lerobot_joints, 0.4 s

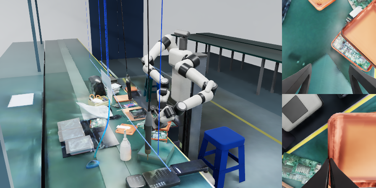R joints -59 -22 -95 -80 -14 44 -67, 262 250 107, 1 0 -100, 58 82 0, 2. L joints 18 72 24 -97 21 -9 -86, 385 398 134, 11 -63 -77, -98 -17 0, 55. Camera 917 1635 848, -32 -88 -34, -94 34 0
{"right_j1.pos": -58.8, "right_j2.pos": -22.0, "right_j3.pos": -95.3, "right_j4.pos": -79.8, "right_j5.pos": -13.7, "right_j6.pos": 44.0, "right_j7.pos": -67.2, "right_grip.pos": 2, "left_j1.pos": 17.7, "left_j2.pos": 72.0, "left_j3.pos": 23.9, "left_j4.pos": -97.1, "left_j5.pos": 21.1, "left_j6.pos": -8.9, "left_j7.pos": -86.3, "left_grip.pos": 61}

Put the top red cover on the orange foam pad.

{"right_j1.pos": -61.6, "right_j2.pos": -12.7, "right_j3.pos": -96.2, "right_j4.pos": -92.3, "right_j5.pos": -12.4, "right_j6.pos": 47.9, "right_j7.pos": -64.6, "right_grip.pos": 0, "left_j1.pos": 17.8, "left_j2.pos": 73.9, "left_j3.pos": 22.6, "left_j4.pos": -96.8, "left_j5.pos": 22.9, "left_j6.pos": -9.5, "left_j7.pos": -84.8, "left_grip.pos": 62}
